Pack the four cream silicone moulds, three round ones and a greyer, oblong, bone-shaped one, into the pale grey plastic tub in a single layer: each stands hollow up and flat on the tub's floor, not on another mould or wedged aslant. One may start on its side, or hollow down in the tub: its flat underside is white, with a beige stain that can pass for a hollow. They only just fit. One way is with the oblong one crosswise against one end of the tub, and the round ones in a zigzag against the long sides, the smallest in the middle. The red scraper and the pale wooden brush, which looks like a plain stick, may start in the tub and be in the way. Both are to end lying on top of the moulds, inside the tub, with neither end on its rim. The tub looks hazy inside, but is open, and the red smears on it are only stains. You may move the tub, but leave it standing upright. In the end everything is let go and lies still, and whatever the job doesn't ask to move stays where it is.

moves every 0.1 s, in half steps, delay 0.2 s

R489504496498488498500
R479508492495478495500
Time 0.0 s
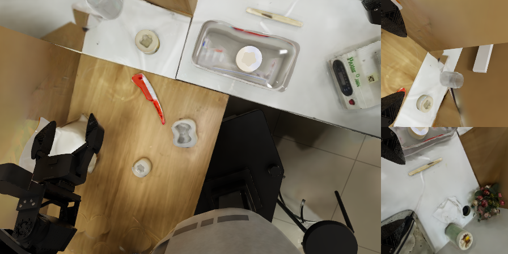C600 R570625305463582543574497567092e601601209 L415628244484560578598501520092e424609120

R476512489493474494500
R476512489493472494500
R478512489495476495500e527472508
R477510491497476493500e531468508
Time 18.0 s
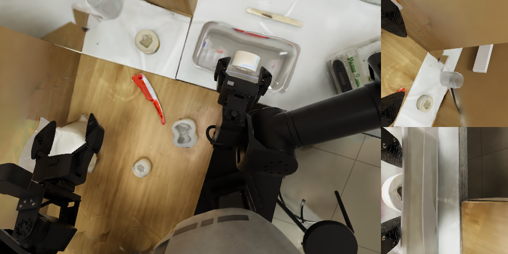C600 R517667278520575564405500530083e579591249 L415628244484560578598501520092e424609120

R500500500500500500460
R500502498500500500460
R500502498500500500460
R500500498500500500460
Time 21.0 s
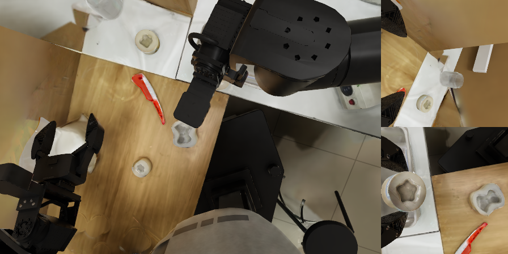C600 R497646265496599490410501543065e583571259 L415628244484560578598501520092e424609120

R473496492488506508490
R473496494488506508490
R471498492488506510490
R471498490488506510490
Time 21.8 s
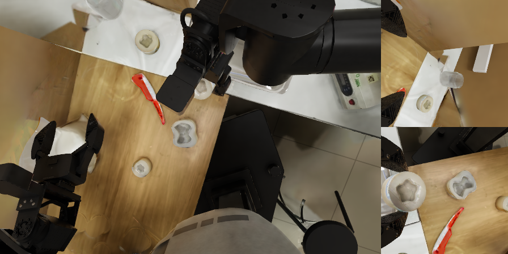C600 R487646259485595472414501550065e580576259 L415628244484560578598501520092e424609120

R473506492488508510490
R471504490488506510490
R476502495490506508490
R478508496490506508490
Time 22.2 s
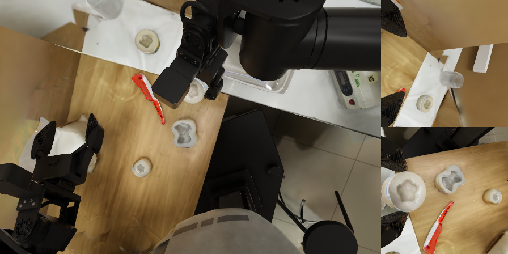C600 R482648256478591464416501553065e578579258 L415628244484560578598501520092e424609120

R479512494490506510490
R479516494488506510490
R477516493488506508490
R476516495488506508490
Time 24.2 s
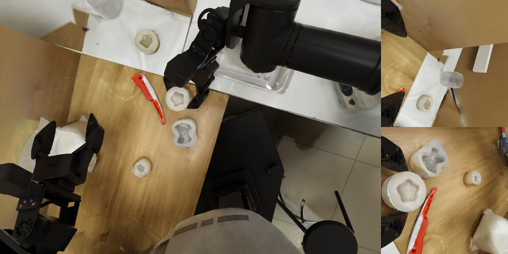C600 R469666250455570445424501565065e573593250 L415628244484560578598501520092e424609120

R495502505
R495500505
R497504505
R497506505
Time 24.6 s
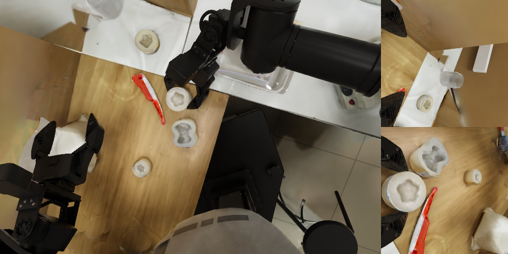C600 R469668249453569445424501566065e572594250 L415628244484560578598501520092e424609120

R497506504
R497506504
R497508504500500502490
R497508504
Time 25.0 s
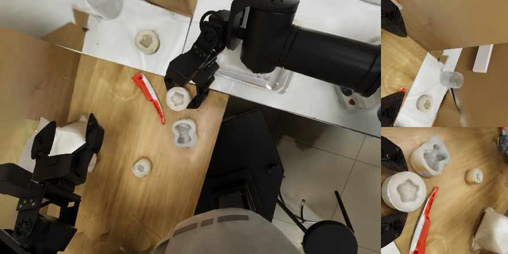C600 R469669250453569445425501566065e572594249 L415628244484560578598501520092e424609120

R497508504
R497504504
R497502504
R497500505e499506494
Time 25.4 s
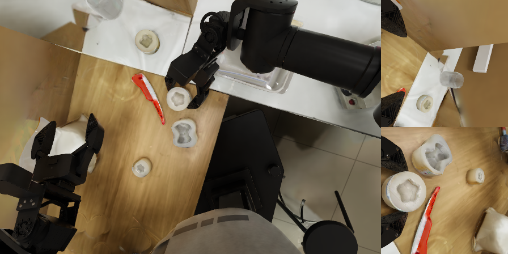C600 R469671250453569445424501566065e571595249 L415628244484560578598501520092e424609120

R497498504
R497496504
R497496505
R499496506
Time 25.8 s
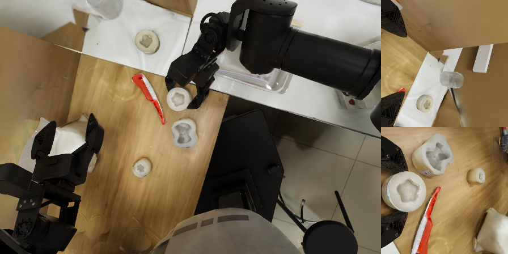C600 R469672249453569445424501565065e570596248 L415628244484560578598501520092e424609120

R499496504
hold
hold
hold
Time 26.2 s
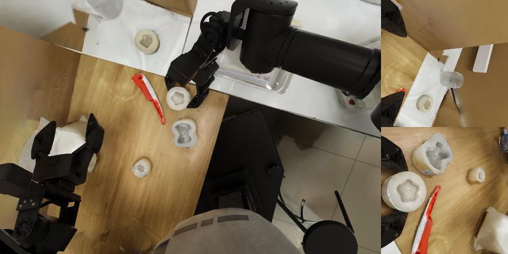C600 R468671250452569445425500566065e571596248 L415628244484560578598501520092e424609120

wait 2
R500502500500500502518
R500502500500500502518
R502502500500502500516
R500502500500500500508
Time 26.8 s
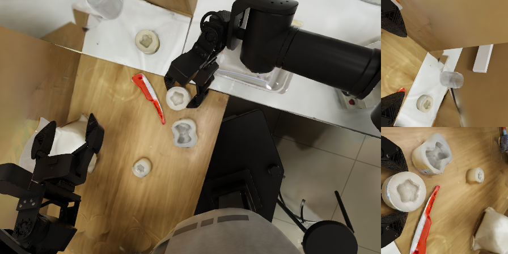C600 R468671250452568445424500565070e571596248 L415628244484560578598501520092e424609120

hold
hold
hold
hold
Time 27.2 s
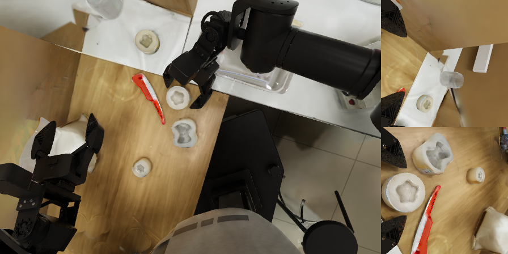C600 R468671250452568445425500566082e571596248 L415628244484560578598501520092e424609120

R500464500
R500430500
R502434490509488494460
R508462479519476488460
R510482471521472486460
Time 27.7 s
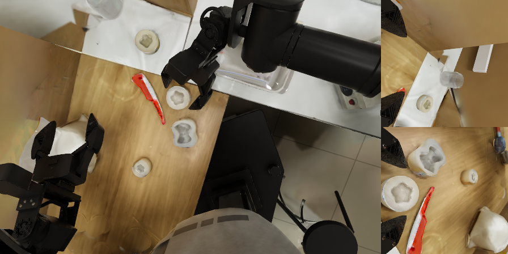C600 R469664250454569445424501565079e573594250 L415628244484560578598501520092e424609120

R509492473521474488473
R506494479514482493486
R506496479516482493494
R511500478520476490500
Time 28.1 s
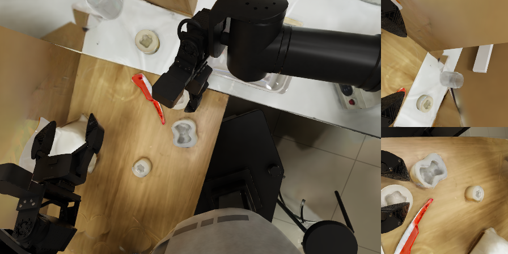C600 R471660245470580449414500551035e571590253 L415628244484560578598501520092e424609120

R504496478514480493500e485502503
R506498481516482493500e487502502
R511500478522480494500
R505498475515482497500
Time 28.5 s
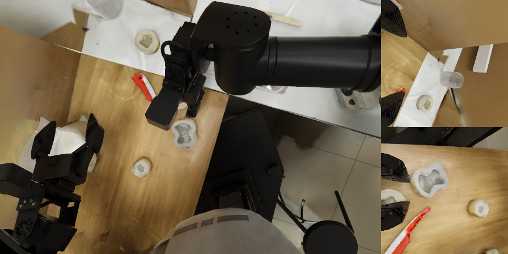C600 R473660241482588455408500538032e568589255 L415628244484560578598501520092e424609120

R506498481515482495500
R509500484520480494500
R507498477515480497500
R508500481515482497500
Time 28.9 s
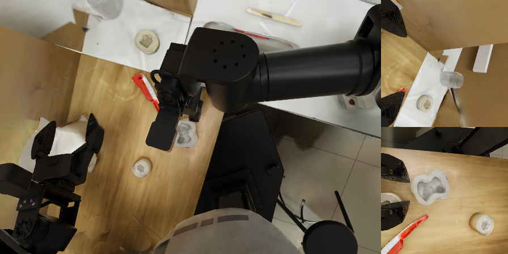C600 R475660237491594466403500525032e566588256 L415628244484560578598501520092e424609120

R507500485515484497500
R506498481515484499500
R505498485513488498500
R505498485511488498500
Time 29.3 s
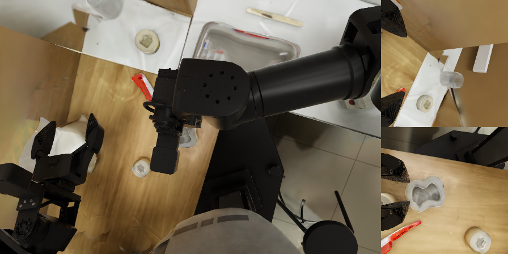C600 R476660234497597476401500513032e563587257 L415628244484560578598501520092e424609120

R504500489510488500500e487484512
R504500489510490500500e489482514
R506498493510490500500
R504498491508490500500
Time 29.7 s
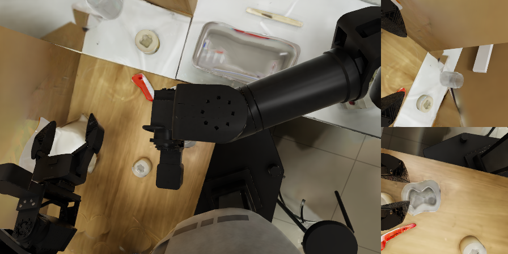C600 R477660231499599483400500505032e562586258 L415628244484560578598501520092e424609120

R504500493506492499500
R501500494504494499500
R503500495506494499500
R502498492508492502500e487484512
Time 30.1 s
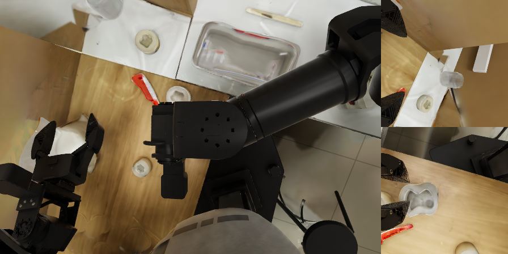C600 R478660230500599489400500499032e560584259 L415628244484560578598501520092e424609120

R504500489508492502500e487480514
R504498493508492500500
R504500493508492500500
R504500493508492500500
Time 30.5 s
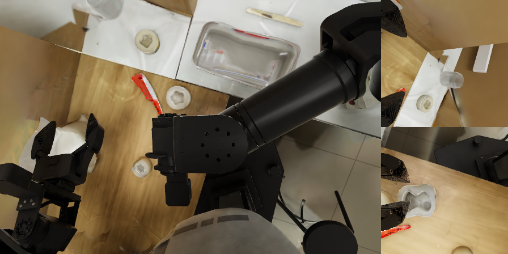C600 R479660228500600494400500494032e558582261 L415628244484560578598501520092e424609120

R504500491508492500500
R501498494506494501500
R503498496e494486509
Re494486507
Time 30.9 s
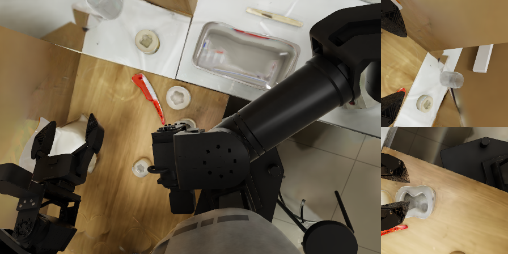C600 R479660227500600500401500488032e556582261 L415628244484560578598501520092e424609120

hold
hold
hold
R498506498
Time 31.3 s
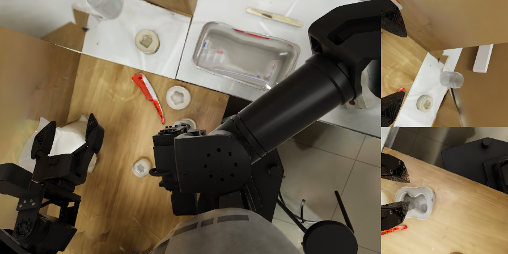C600 R480660227500600500401500488032e555580262 L415628244484560578598501520092e424609120

R499512496498502500500
R501516496
R503516496
R502514498
R502514500
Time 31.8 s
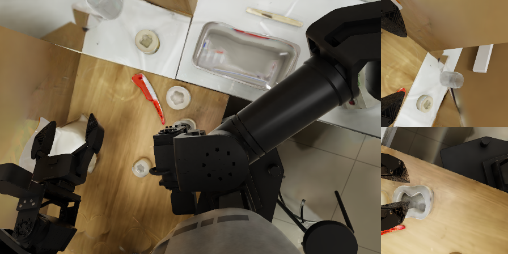C600 R479662226500600500401500488032e555581262 L415628244484560578598501520092e424609120

R500512500500502500500e493494503
R500512498e491494504
R502510502
R502510502
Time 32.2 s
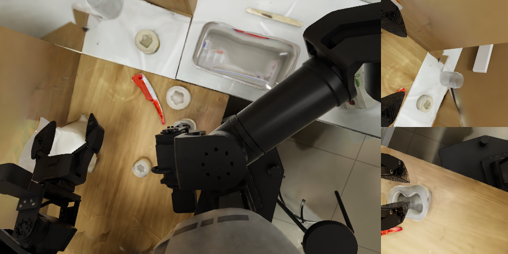C600 R479664225500600499401500489032e555581262 L415628244484560578598501520092e424609120

R502508502
R502510502
R502512500
R502512500
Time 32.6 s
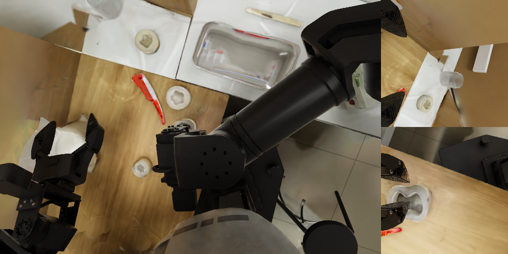C600 R479666226500600499401500489032e554581262 L415628244484560578598501520092e424609120

R500510500
R500510500
R500508500
R502506498500500500468
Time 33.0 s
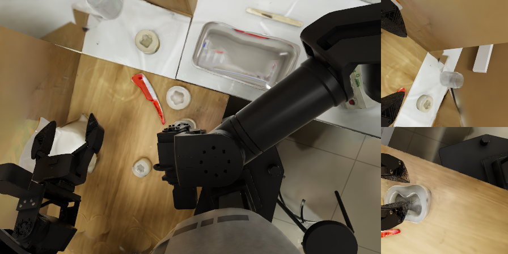C600 R479668226500600499401500489032e554582261 L415628244484560578598501520092e424609120

R500504500500500500468
R500502500500500500478
R500502500500500500480
R502502500500500500480
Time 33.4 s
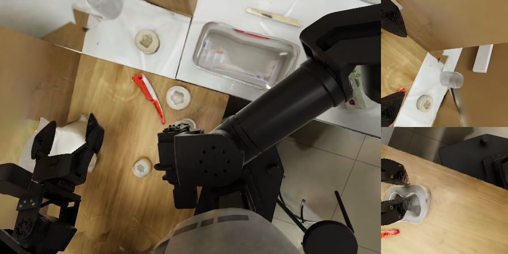C600 R479668226500600499401500489021e554582261 L415628244484560578598501520092e424609120

R502502500500500500480
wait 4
R500484500
R500466500
R505430517502506500490
R511408537502510500490
R506434540502510502490
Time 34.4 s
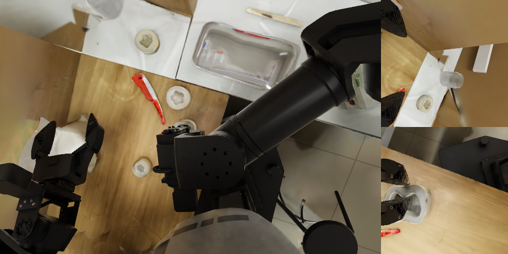C600 R480664226501600499400501490021e555581262 L415628244484560578598501520092e424609120

R505468536502510502490
R511484527500508500490
R509484528500508500490
R509486528500508500490e514474509
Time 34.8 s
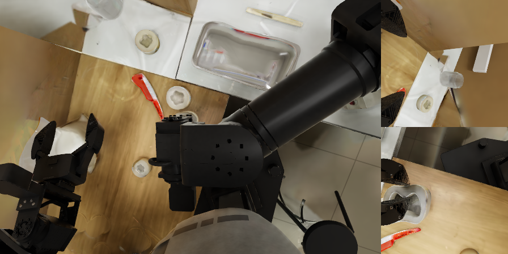C600 R483654232500600499400500497021e559575264 L415628244484560578598501520092e424609120

R509486528502508500490e514472509
R508484530502508500490
R508488522
R507488524502506502490
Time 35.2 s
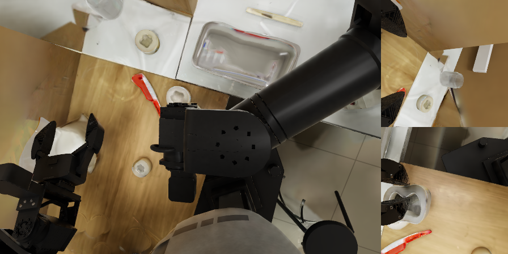C600 R485651238501600499400501503021e563572265 L415628244484560578598501520092e424609120

R509490528502508500490
R509488528500508500490
R508488530500508500490
R508490532502510500490
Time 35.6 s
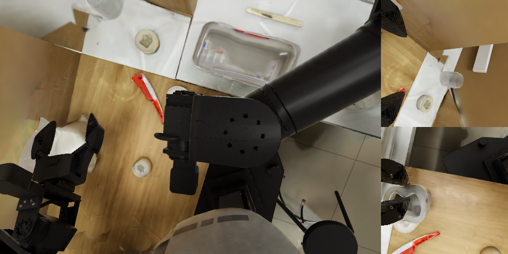C600 R487650242500600499400500507021e566570265 L415628244484560578598501520092e424609120

R508490532502510500490
R510490531502508500490e516480503
R507490526502506502490e514480503
R509492526500506500490
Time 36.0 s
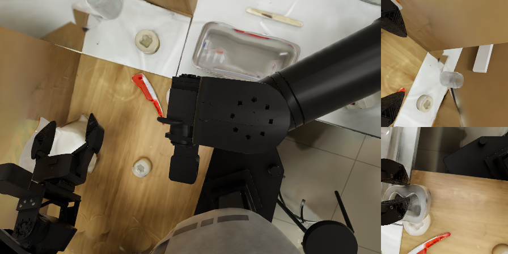C600 R489649247501600499401501514021e570568265 L415628244484560578598501520092e424609120

R511494527500508500490
R510492533502510500490
R510492531502510500490
R508494532502510500490
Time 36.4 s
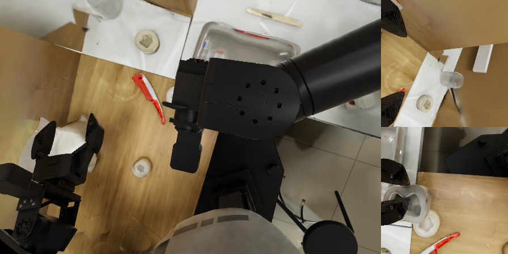C600 R491648252500600499402500519021e572566265 L415628244484560578598501520092e424609120

R508494532500508500490
R510492533500508500490
R509492528502508500490
R507494526502508502490
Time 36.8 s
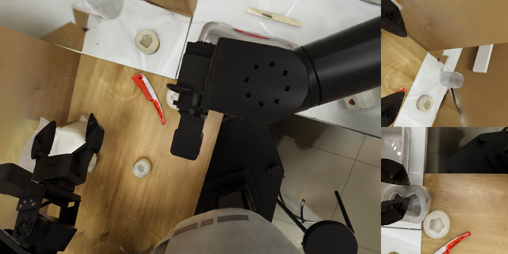C600 R493647258501600499403501525021e575565265 L415628244484560578598501520092e424609120

R509496528500508502490
R510498533500508500490
R510498531502508500490
R510496531502510500490
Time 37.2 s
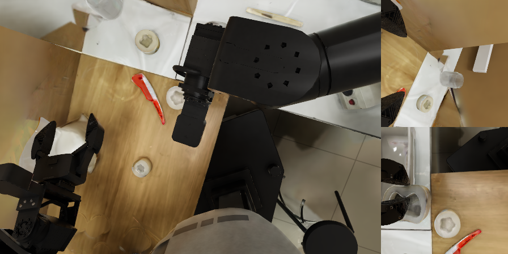C600 R495647263500600499405500530021e578564264 L415628244484560578598501520092e424609120

R510496531500510500490
R508496530500508500490
R507496526502506500490
R507496524502506500490
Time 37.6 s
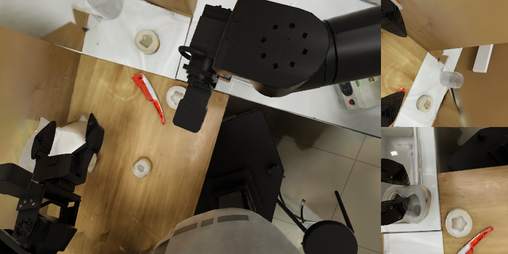C600 R497647269500600499407501536021e579563264 L415628244484560578598501520092e424609120

R507496524500508500490
R505496524500506500490
R504494519502504502490
R505494517502506502490
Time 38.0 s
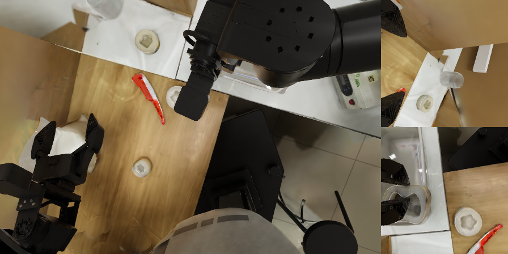C600 R499648273501600499408501540021e581563263 L415628244484560578598501520092e424609120

R505496517
R503498515500504500490
R503496513
R504496511500504500490
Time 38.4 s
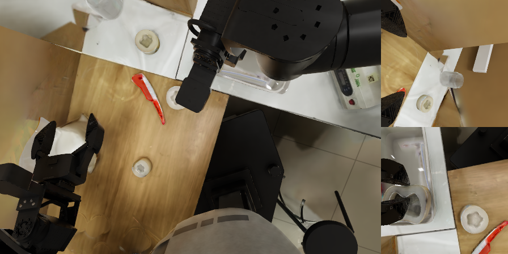C600 R500647276500600500410500543021e582563263 L415628244484560578598501520092e424609120

R503496513
R503496513
R502496511502504500490
R502494511
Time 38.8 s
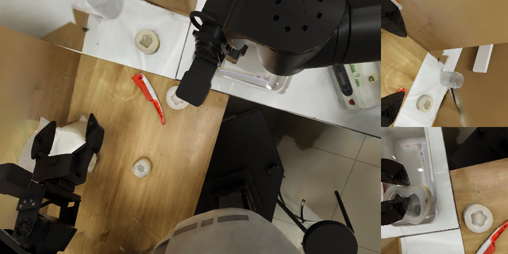C600 R501648278500600499410501544021e582562263 L415628244484560578598501520092e424609120

R502494511
R502496513500502500490
R501496515
R502494513502504500490e503506496
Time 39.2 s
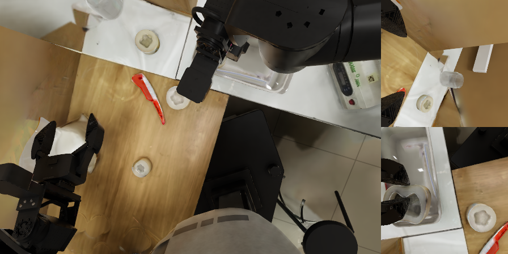C600 R501648279500600499411501546021e582562263 L415628244484560578598501520092e424609120

R500494510e505508497
R503498507
R503498505
R501496504
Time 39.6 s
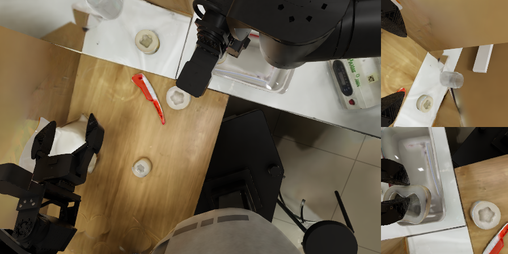C600 R502647281500600500412500548021e582563263 L415628244484560578598501520092e424609120

R500496502
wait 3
R500510500500502500490
R500524500
R502524498
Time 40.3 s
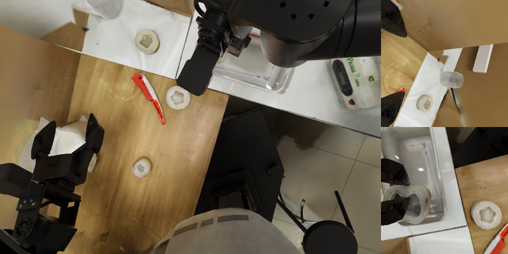C600 R502647282500600500412500548021e583563262 L415628244484560578598501520092e424609120

R503524496
R498528498
R501532496
R501530496
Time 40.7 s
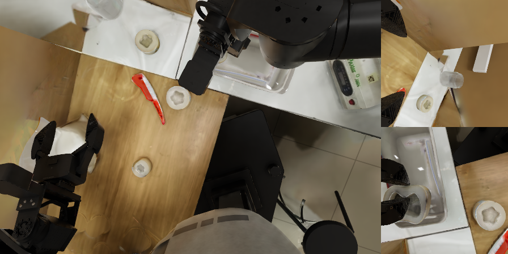C600 R502652282500600500413500549021e582565262 L415628244484560578598501520092e424609120

R500518498
R500518498
R500520498
R501524496
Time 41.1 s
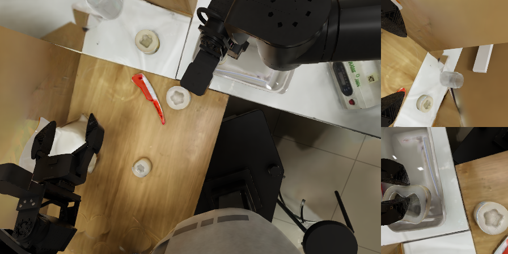C600 R502656282500600500413500549021e581567262 L415628244484560578598501520092e424609120

R498520498
R500518498
R500518498
R500514498
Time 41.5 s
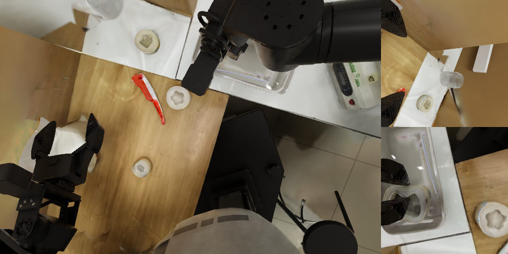C600 R502660282500600500413500549021e581568262 L415628244484560578598501520092e424609120

R498512498
R498512500
R498514500
R498512500
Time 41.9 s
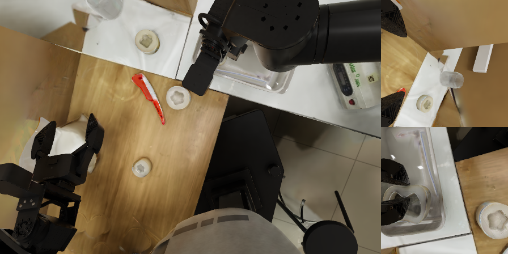C600 R502662282500600500413500549021e580569262 L415628244484560578598501520092e424609120

R498512500
R498512500
R498508498
R496508499
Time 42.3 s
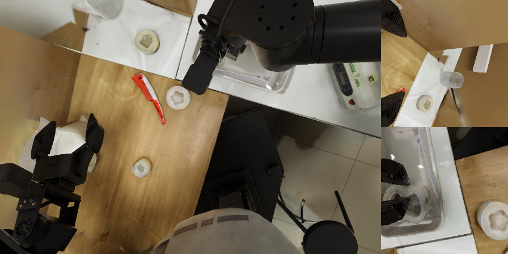C600 R502664282500600500413500549021e579570262 L415628244484560578598501520092e424609120

R496510501e497512495
R498510502e497512495
R496510501
R495508503
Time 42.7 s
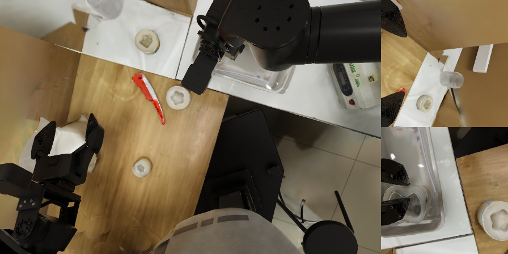C600 R501666283500600500413500549021e579571262 L415628244484560578598501520092e424609120

R495508503
R496504501
R496502497
hold
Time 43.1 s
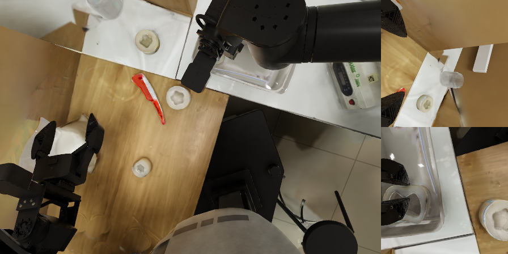C600 R501667283500600500413500549021e578572261 L415628244484560578598501520092e424609120

hold
R498502498500500502514
R498502498500500502511
R500502498498500500509
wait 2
